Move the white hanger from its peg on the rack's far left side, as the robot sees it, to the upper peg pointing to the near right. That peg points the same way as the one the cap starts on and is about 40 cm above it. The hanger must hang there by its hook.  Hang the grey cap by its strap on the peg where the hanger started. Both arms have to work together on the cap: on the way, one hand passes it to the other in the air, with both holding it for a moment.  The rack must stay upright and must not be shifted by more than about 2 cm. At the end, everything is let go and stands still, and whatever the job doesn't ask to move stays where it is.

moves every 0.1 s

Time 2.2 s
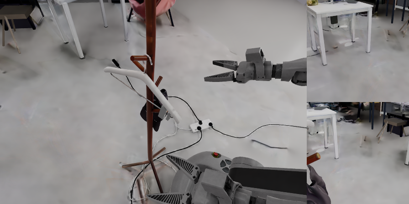C550 R562641415418536544547500588119e694589321 L502643298419539543547501588119e644586222

L500501508504503498460
L501501516508505496460
L501502523511507494469
L501503527513509493495
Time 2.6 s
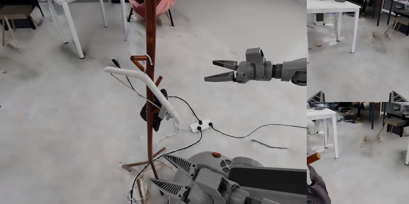C550 R562641415418536544547500588119e694589321 L503644306425538554554487583071e641591222

L500502529514510493500
L500502530514510493500
L500502531514510493500
L500502531515510493500
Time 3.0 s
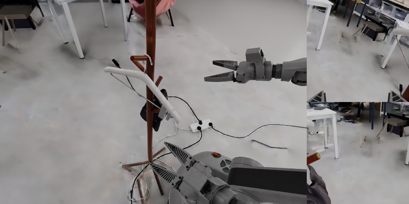C550 R562641415418536544547500588119e694589321 L504644318438532571562464570070e633601222

L500502531515510493500
L500502531514510493500e468527498
L500501531514510493500e466526498
L500502530515511494500
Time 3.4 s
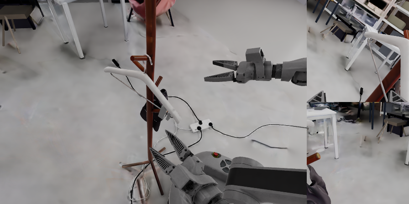C550 R562641415418536544547500588119e694589321 L505645330452521585566445551070e621612222

L500502530515511494500
L499502530515510493500
L499501531515510493500
L499501531515510493500
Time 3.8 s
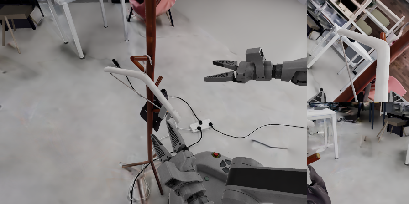C550 R562641415418536544547500588119e694589321 L506646343467506594565429527070e607621225

L499500530515511494500
L499500530515511494500
L497500529515510494500
L497499527514509494500
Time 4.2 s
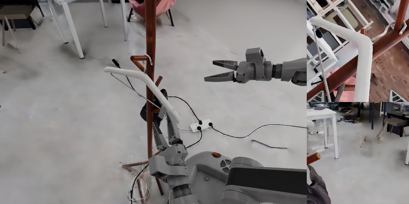C550 R562641415418536544547500588119e694589321 L507647355482488598560420501070e593629231

L495498517509505496500
L495498514508504497500
L499498516509505497500
L497499515508505497500
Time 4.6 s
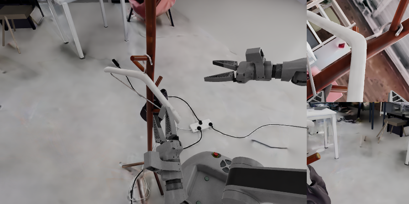C550 R562641415418536544547500588119e694589321 L507647361488477597555417487070e583632237

L497498512506504498500
L497499509505503499500
L498499508504502499500
L498500507503502499500e484499501
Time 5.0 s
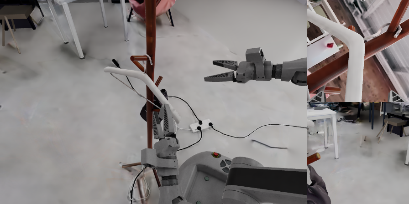C550 R562641415418536544547500588119e694589321 L507646364492471595552417480070e578633241

L499500507503502499500e484498500
L497501504502501500500
L498499504503501500500
L498499505503502499500
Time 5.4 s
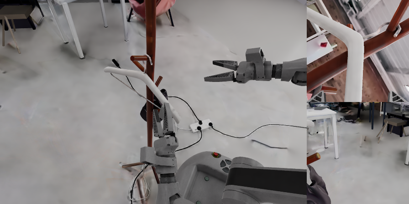C550 R562641415418536544547500588119e694589321 L507647367494467594550417475070e572633242

L498499504
L499499502e495498498
Le497498496
L498501499
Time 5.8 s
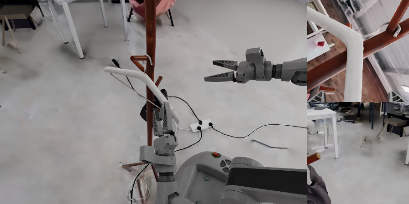C550 R562641415418536544547500588119e694589321 L507646368495467594549417473070e570633242

hold
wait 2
L497497511
L496493521
L497490525
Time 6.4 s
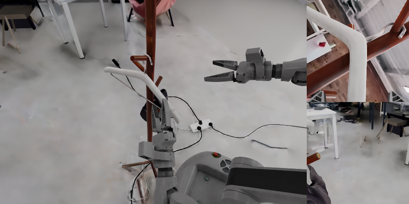C550 R562641415418536544547500588119e694589321 L506645373494467594549417474070e569633245

L498490523
L499492520
L501495513
L501496510
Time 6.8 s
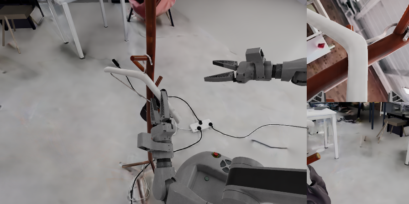C550 R562641415418536544547500588119e694589321 L504643379494466594550417474070e568634248

L502497510e495499500
L502496511e494499500
L499496507
L499497505
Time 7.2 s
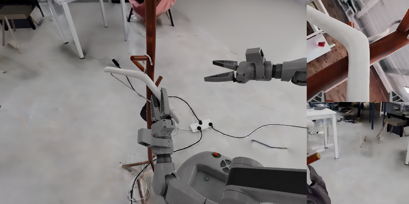C550 R562641415418536544547500588119e694589321 L505642382495467594549417474070e566634249

L500496505
L500496506
L500496506
L501496505
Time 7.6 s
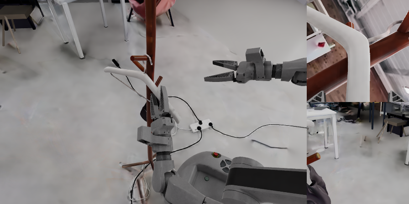C550 R562641415418536544547500588119e694589321 L504641384494467594549417474070e566634250

L501498503500500500460
L501498502500500500460
L502499501500500500460
L502499500501500500471
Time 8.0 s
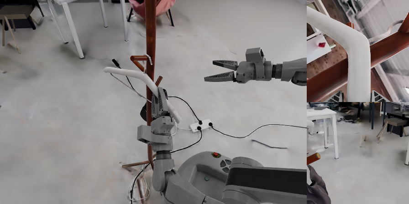C550 R562641415418536544547500588119e694589321 L504641385494467594549417474029e566634250

L502499500501500500471
L502499500500500500471
hold
hold
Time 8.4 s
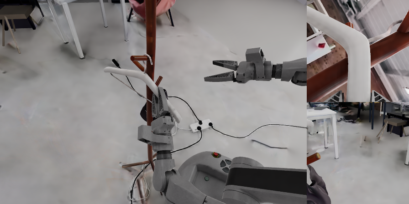C550 R562641415418536544547500588119e694589321 L505641385494467594550417474029e566634250

hold
hold
L494490496
L488480492
L481476481501500500490
